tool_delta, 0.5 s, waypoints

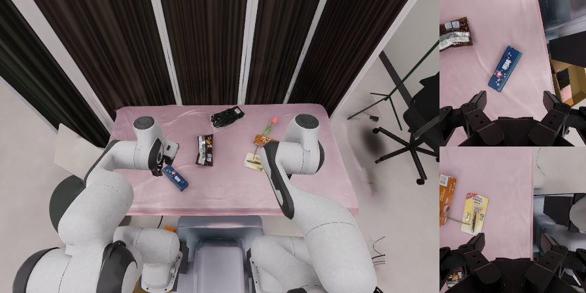R 260 853 404, 0 100 0, -5 0 -100, 85. L -253 922 452, -1 100 0, -26 0 -96, 85. Camera 1162, 0 86 52, 100 0 0

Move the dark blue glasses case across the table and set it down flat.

L482454667500501559500
